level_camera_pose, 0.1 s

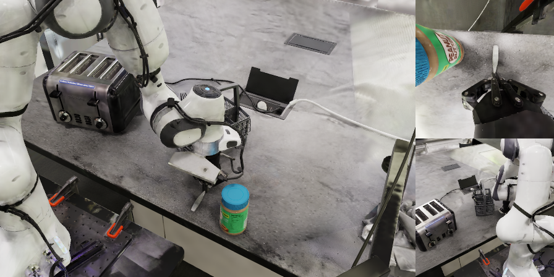R -1 846 750, 0 100 0, -88 0 48, 4. Camera 870, 0 66 75, 100 0 0
R500712437500600500412500548004

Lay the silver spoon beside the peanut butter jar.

R500713437500600500413500550000
